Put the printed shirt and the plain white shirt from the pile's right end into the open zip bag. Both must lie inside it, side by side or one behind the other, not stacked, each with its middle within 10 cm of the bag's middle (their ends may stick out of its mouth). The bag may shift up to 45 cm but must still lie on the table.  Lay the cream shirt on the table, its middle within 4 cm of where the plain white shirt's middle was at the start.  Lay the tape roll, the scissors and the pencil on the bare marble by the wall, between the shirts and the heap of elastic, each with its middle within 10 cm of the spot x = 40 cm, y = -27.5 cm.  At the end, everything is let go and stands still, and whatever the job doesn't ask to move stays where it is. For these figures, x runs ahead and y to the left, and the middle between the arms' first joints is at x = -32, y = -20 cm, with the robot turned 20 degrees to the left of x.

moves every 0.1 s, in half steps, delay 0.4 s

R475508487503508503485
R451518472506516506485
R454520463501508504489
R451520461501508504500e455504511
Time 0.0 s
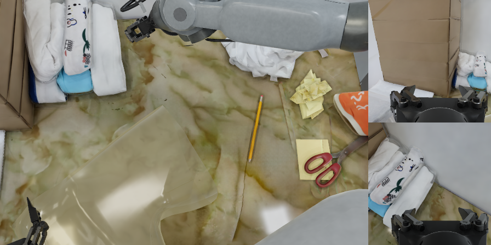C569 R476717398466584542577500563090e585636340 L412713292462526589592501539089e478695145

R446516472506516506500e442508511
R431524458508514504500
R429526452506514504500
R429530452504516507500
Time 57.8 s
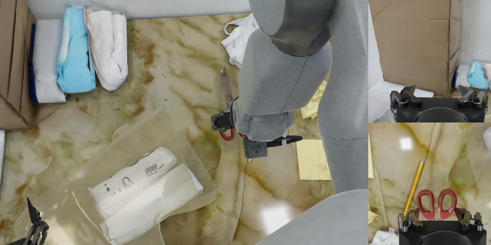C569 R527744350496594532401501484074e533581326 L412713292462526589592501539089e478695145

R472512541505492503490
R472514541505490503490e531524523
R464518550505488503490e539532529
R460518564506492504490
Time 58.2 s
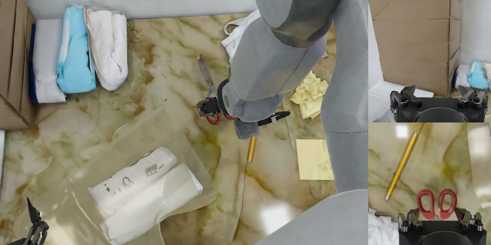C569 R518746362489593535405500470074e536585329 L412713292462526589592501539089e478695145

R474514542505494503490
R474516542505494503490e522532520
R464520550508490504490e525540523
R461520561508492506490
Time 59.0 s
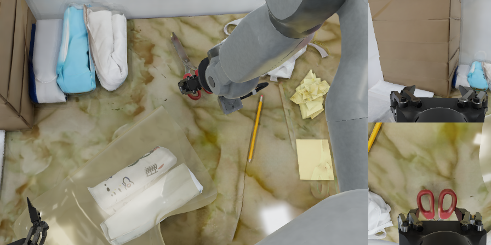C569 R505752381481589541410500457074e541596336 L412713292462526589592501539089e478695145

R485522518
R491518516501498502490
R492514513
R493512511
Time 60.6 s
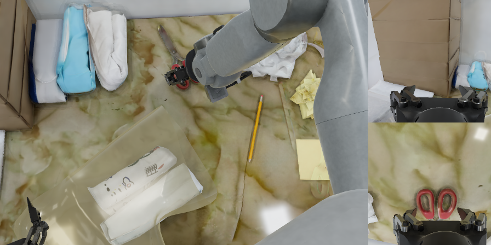C569 R498761391479588542411500454086e540608340 L412713292462526589592501539089e478695145

hold
hold
hold
hold
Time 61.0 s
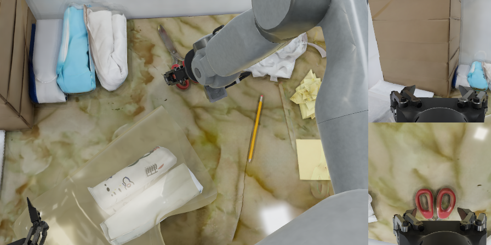C569 R498761391479588542411500454086e540608340 L412713292462526589592501539089e478695145

hold
R502472499
R503444497
R522444484498510501460
R544462466494520500460
R547480459491520499460
R546488459494520500466
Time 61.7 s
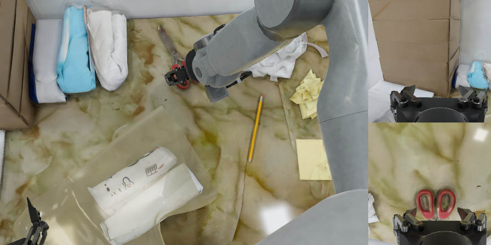C569 R498759391479589541411500454086e542606340 L412713292462526589592501539089e478695145

R551494456494524500478
R551500451491522499488
R551498456492522501500
R552498455492524501500
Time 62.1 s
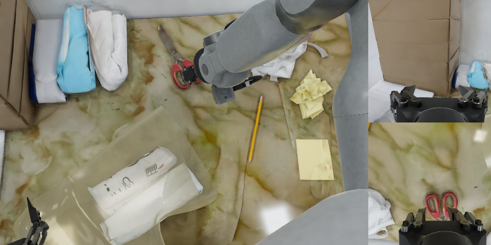C569 R506752385484590540406499465040e547598338 L412713292462526589592501539089e478695145

R554500454491522499500
R552500455491522499500
R554500454492524501500
R551500456494522500500
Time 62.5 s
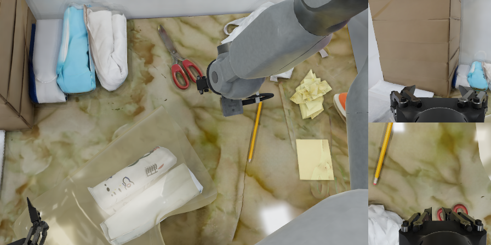C569 R516752375491592537402498480023e553596338 L412713292462526589592501539089e478695145

R552500453491522499500
R552500453491522499500
R547500459494520500500
R531498473496512499500
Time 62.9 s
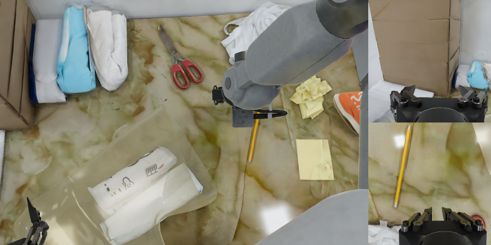C569 R526753366497595532400498496023e560595337 L412713292462526589592501539089e478695145

R525498479496512499500
R523498480496512499500e537504498
R525500479496510499500e541506497
R518500484498508501500
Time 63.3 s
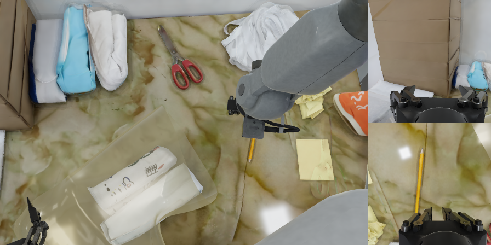C569 R536753358502596527400499509023e567594337 L412713292462526589592501539089e478695145

R513498487498508501500
R513498487498506501500
R511498490498506501500
R513500489498506501500
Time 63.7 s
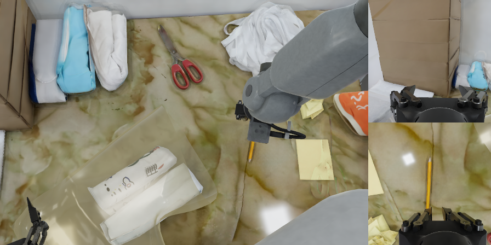C569 R540753354504597524401500516023e572595336 L412713292462526589592501539089e478695145

R512500492500506500500e528506497
R510498492e528508497
R503498495
hold
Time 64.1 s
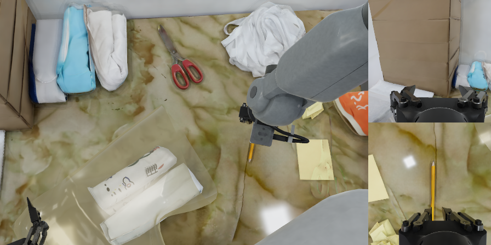C569 R543753351505597523402500520023e575595336 L412713292462526589592501539089e478695145

hold
hold
hold
hold
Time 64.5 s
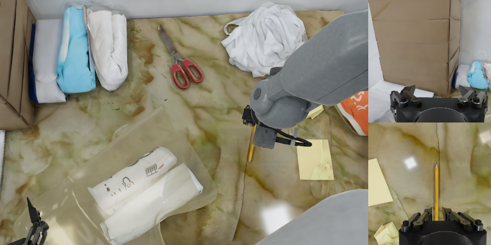C569 R545753350506597522402501522023e578596336 L412713292462526589592501539089e478695145

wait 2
R498520501
R497542499498502501500
R499542498
R502532499
R498522501
R498518501
R498510501500500500477
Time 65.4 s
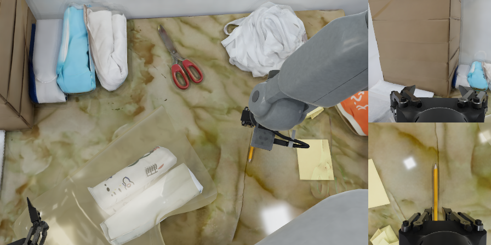C569 R544757350505597522403500523023e578599337 L412713292462526589592501539089e478695145

R500504500502500499477
R499502503502500499486
R497502499500500500494
R497502499498500501494
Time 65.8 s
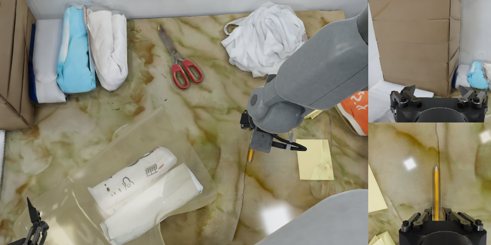C569 R544761350506597522403501523019e576603339 L412713292462526589592501539089e478695145

R497502499498500501494
R491472505
R484440509
R485450511
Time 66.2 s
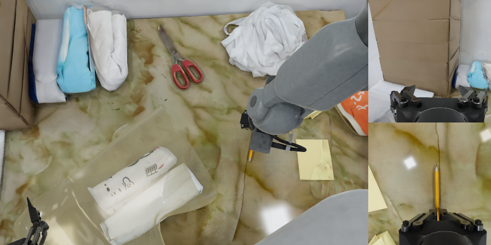C569 R544762350506597522403501523007e576603339 L412713292462526589592501539089e478695145

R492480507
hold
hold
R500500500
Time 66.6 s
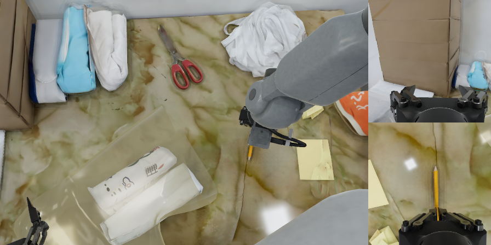C569 R543756351506597522403501523003e577599337 L412713292462526589592501539089e478695145

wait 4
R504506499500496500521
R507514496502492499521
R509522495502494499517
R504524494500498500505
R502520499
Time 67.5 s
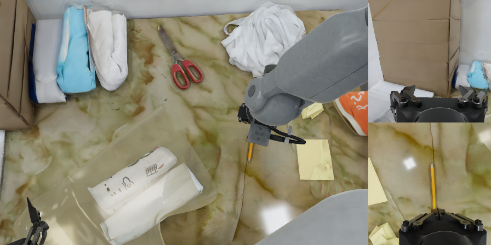C569 R542755352505597522403500523002e577598337 L412713292462526589592501539089e478695145

R499512503
R499510503
R499512503
R499510503
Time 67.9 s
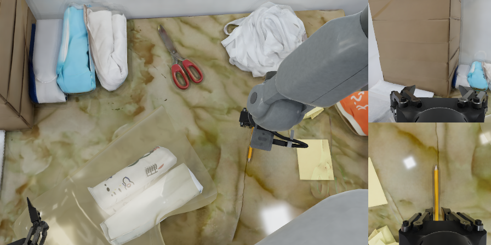C569 R543758351505597522402500520020e576600338 L412713292462526589592501539089e478695145

R499512503
R499512503
R501508502
R500504500
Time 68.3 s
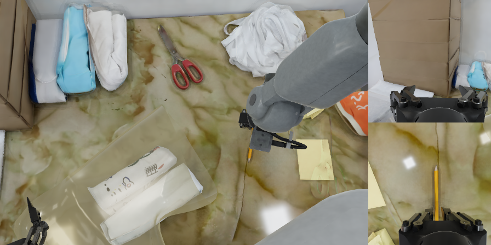C569 R543761351505597522402500520020e575602339 L412713292462526589592501539089e478695145

hold
hold
R500502500500498500480
R500502500500498500480
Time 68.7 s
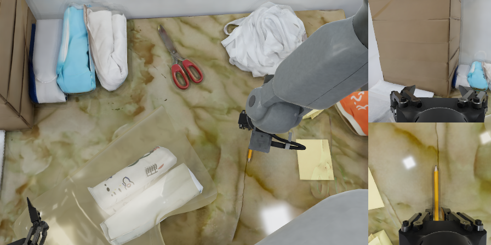C569 R543762351505597522402500520020e575603339 L412713292462526589592501539089e478695145

R502502499500500500489
R503502501500500500494
R503500501500500500494
R500500500500500500494
hold
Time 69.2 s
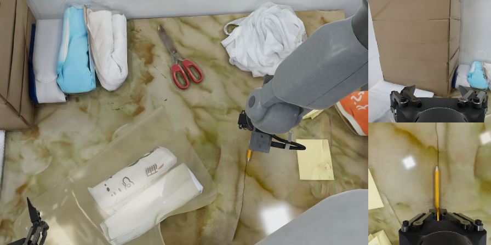C569 R543762351505597523402500519007e575603339 L412713292462526589592501539089e478695145

R503500501
R503500501
R500500500
R501492502
R499484503
R491462505
R483446506
R485460507
R491482505
R499496498
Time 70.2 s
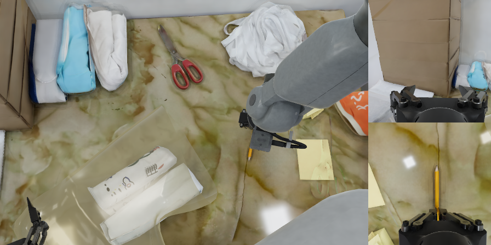C569 R543760351505597522402501519007e575602339 L412713292462526589592501539089e478695145

R499498496
R499498496
hold
hold
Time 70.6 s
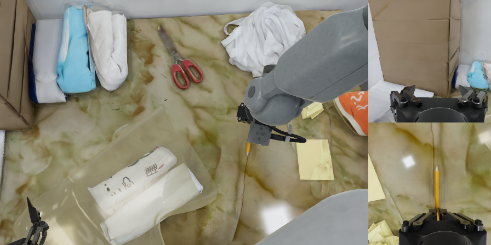C569 R542755352505597523402500520007e576597337 L412713292462526589592501539089e478695145

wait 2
R476500516500492500494
R452500533500484500494
R439498550502480499494
R439498550502480499494
R442500547502480499494
